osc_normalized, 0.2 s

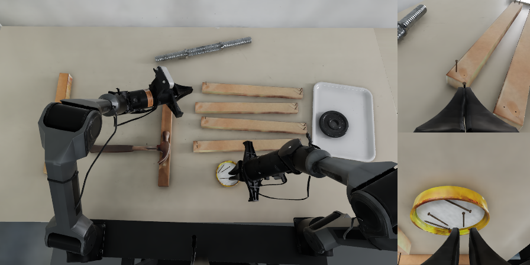R 159 -103 44, -3 55 -83, -100 -2 2, 9. L 437 30 57, 38 -84 -40, -91 -42 2, 0. Camera 1 4 851, 34 -1 -94, -2 -100 0

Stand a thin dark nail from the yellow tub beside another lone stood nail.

[0.003, 0.017, -0.017, 0.000, 0.000, 0.000, 0.84, 0.021, -0.048, -0.008, -0.002, 0.003, 0.003, 1.00]
